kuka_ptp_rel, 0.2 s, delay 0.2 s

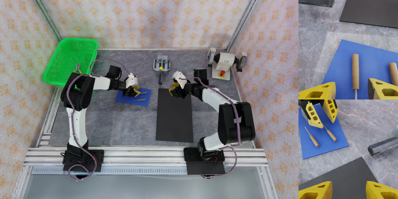R joints 6 83 43 -8 -41 -37, 336 -162 130, 44 70 -56, 85 -52 1, 31. L joints -16 122 69 -3 51 50, 385 34 36, 7 -84 -54, -100 -9 1, 30. Camera -187 -30 928, 49 0 -87, -2 -100 -1

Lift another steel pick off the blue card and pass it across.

R: PTP_REL {A1 0.04, A2 0.27, A3 0.33, A4 -0.33, A5 -0.11, A6 -0.28}
R: GRIP(31.5)
L: GRIP(30.2)
